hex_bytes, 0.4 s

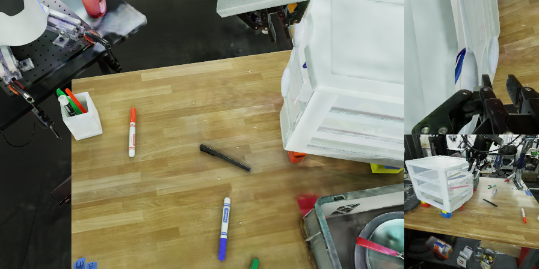R 160 500 492, 38 92 -8, -90 39 17, 21. Camera 777, 1 88 47, 100 -1 0

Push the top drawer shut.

7FF80A7FE8017FE802C05
